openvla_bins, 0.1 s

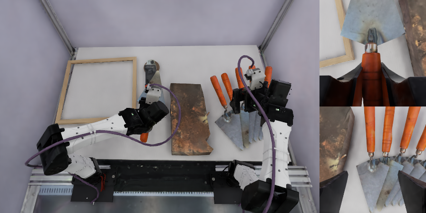R 340 -26 851, -21 -37 90, 96 -26 11, 88. L -48 21 908, 6 -41 91, 98 19 2, 27. Camera 964, -3 -47 -88

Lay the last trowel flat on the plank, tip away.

128 128 128 128 128 128 255 139 131 126 129 128 127 0
